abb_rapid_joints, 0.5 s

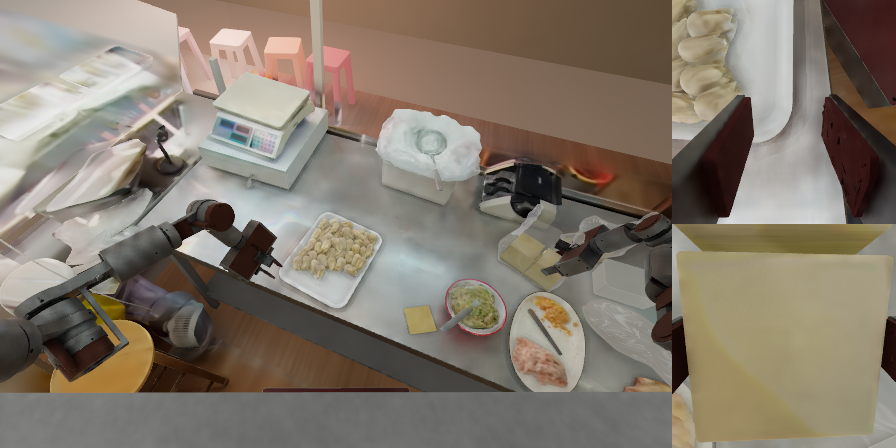R joints 134 -60 -60 -22 13 69 -88, 556 -682 84, 23 12 -97, 67 -74 6, 84. L joints -118 -82 140 -61 -53 63 93, 525 187 96, -4 -46 -89, -85 48 -21, 33. Torso joints 252. Base. Camera 62 0 960, 59 0 -81, 0 -100 0
T_ROB_R: MoveAbsJ [134.2,-60.2,-60.1,-22.1,12.7,68.7,-88.3], vmax, fine, tool0;
T_ROB_R: g_MoveTo 84.0;
T_ROB_L: MoveAbsJ [-118.5,-81.8,140.1,-61.0,-53.2,63.0,93.3], vmax, fine, tool0;
T_ROB_L: g_MoveTo 33.4;
Set_torso [252.0];
Set_base [0.0,0.0,0.0];

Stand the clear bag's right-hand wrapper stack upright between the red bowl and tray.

T_ROB_R: MoveAbsJ [134.5,-60.0,-60.0,-20.4,12.4,67.0,-88.5], vmax, fine, tool0;
T_ROB_R: g_MoveTo 75.1;
T_ROB_L: g_MoveTo 33.9;
